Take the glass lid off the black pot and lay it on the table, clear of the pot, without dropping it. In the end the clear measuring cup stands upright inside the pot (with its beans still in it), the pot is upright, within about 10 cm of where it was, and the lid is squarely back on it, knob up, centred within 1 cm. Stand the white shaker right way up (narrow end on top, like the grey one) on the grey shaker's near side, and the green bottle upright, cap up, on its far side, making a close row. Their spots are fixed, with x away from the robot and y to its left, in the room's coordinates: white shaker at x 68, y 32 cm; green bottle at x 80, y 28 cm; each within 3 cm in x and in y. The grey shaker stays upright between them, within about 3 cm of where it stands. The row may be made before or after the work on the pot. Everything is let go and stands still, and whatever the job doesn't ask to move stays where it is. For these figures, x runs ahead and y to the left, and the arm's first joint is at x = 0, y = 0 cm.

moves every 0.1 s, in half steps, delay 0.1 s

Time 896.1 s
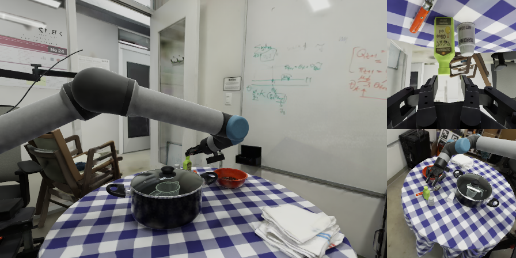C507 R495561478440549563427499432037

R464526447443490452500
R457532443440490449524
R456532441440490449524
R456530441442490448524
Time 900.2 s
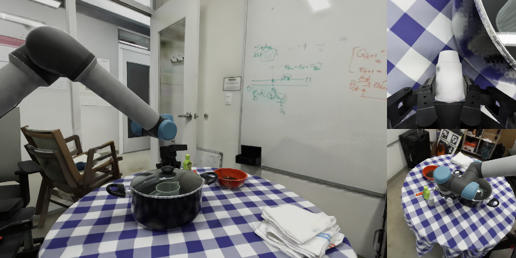C507 R475588449513595472441485421040

R446488551500444500490
R447500548501446497490
R460512537501458497490
R469514528502470499490
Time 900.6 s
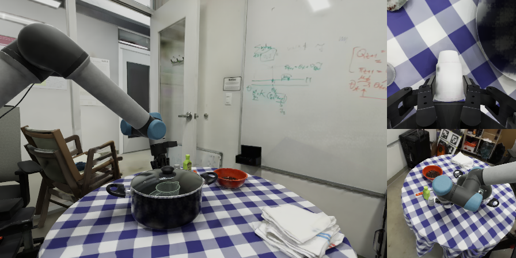C507 R465587457521595478469485406040

R486510515500486500490
R490508508500492500490
R497502503
hold
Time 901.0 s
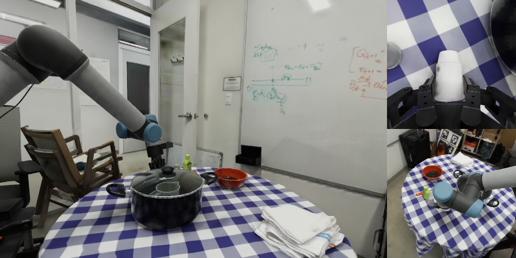C507 R463589460524595480478486403040

hold
hold
R499498503500500500514
R501498502500500500512
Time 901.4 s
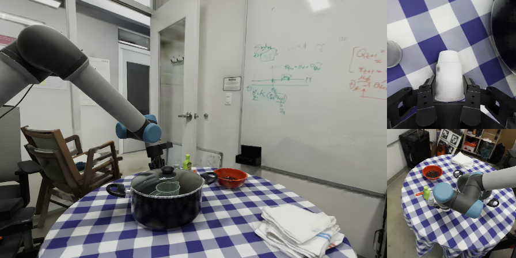C507 R462589460524595481479486403040

R500498500503502509512
R500500500506502517508
R502502499516504539500
R503500501524504555500
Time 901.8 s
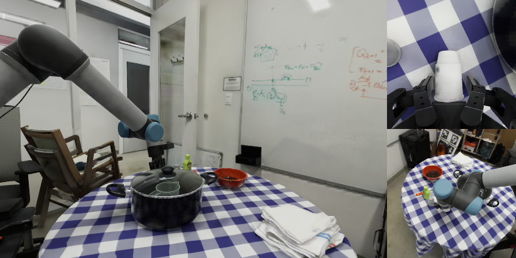C507 R462590460516597483479486403052

R504498501529506570500
R504498501528506573500
R506500500527506571500
R504502501526506569500
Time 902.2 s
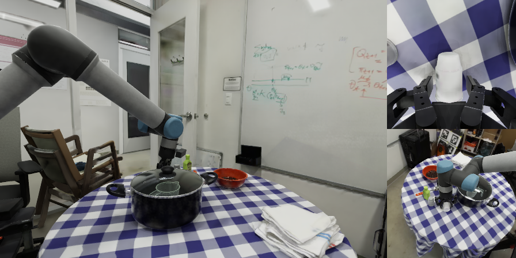C507 R462589460474597499480494402051

R504502501521504552500
R504502501515504535500
R502502499507502514500
R502502499503502508500
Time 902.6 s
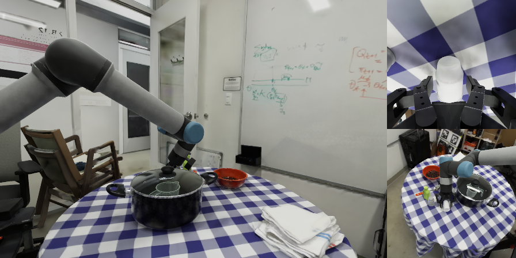C507 R462589460447584511479500402051

hold
hold
hold
hold
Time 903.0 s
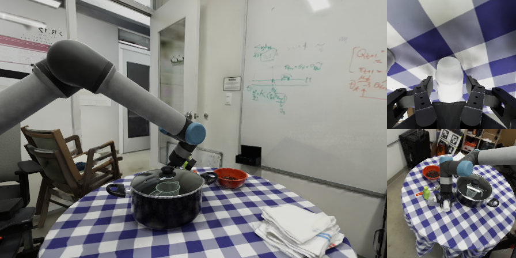C507 R463589460445583512478500402051

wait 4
R500500500500500500460
R500498500500500500460
R502494499499500498460
R503490501499500496460
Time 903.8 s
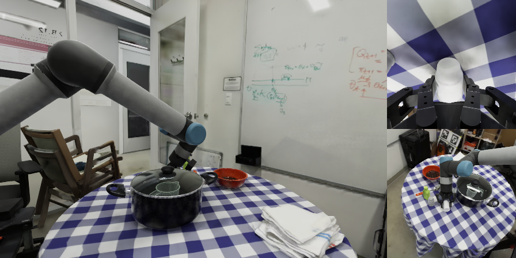C507 R463589460445583512478500402039

R503482509497500486460
R503474516496498476460
R501468527491498457490
R501468532488498443490
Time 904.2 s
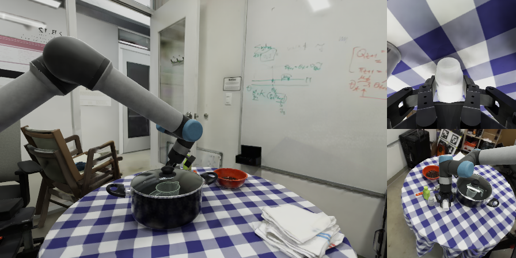C507 R463587462453588510478500402039

R497474533486500431490
R497480529485500427490
R498486524484500423490
R501488521484500423490
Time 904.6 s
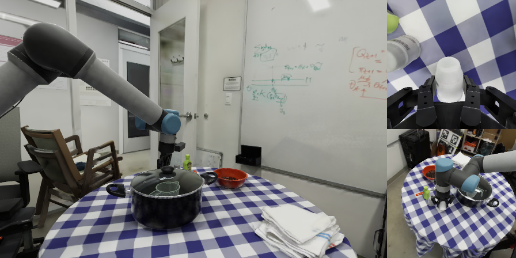C507 R463584467493600501479500402039

R502488516484500423490
R500488517484500423490
R497490522484498423490
R495492527484498423490
